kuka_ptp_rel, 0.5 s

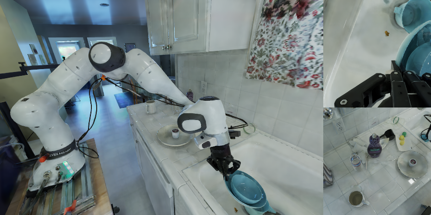R joints -11 53 -31 -93 27 151 110, 565 -477 -9, 7 -27 -96, 33 -90 28, 3. Camera 158 -687 486, 47 80 -38, 85 -53 -7

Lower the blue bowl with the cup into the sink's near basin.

PTP_REL {A1 -5.96, A2 12.82, A3 -0.98, A4 16.09, A5 1.23, A6 -6.19, A7 12.04}
GRIP(0.0)
